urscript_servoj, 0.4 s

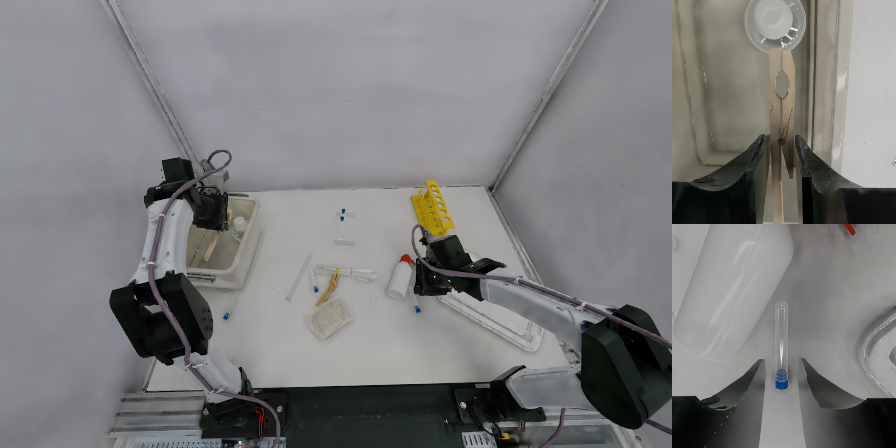R joints 24 82 46 -24 0 19, 281 -166 60, 47 21 -86, 13 -98 -17, 21. L joints 16 102 99 -52 14 19, 425 397 204, 60 -7 -80, -13 -99 -1, 16. Camera -76 73 802, 63 0 -77, -2 -100 -2
servoj([0.4191, 1.4241, 0.8096, -0.4158, -0.0001, 0.3388]) # right
rq_move(194) # right
servoj([0.2744, 1.7829, 1.7261, -0.9071, 0.2375, 0.3364]) # left
rq_move(210) # left

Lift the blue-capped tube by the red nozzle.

servoj([0.4191, 1.4241, 0.8107, -0.4158, -0.0001, 0.3388]) # right
rq_move(193) # right
servoj([0.3690, 1.9376, 1.9570, -0.9686, 0.3215, 0.4041]) # left
rq_move(255) # left
